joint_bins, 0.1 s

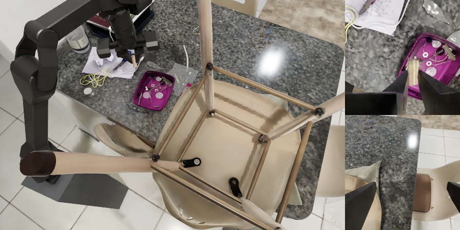R joints 1 69 74 -46 0 0, 348 -391 277, 76 2 -65, 2 -100 0, 86. L joints -16 124 125 -87 0 -47, 409 282 145, 5 -2 -100, 51 -86 4, 10. Camera 21 -10 648, 43 17 -89, 36 -93 0

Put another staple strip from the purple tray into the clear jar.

128 128 128 128 128 128 255 128 129 128 127 130 128 17
